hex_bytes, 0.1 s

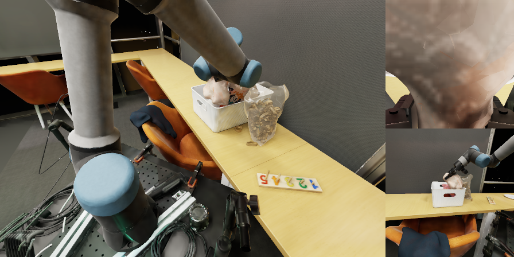R 87 290 805, -16 71 69, -93 14 -35, 40. Camera 536, -2 61 79, 100 3 0

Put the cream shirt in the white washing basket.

7FD8007FA80080080026F
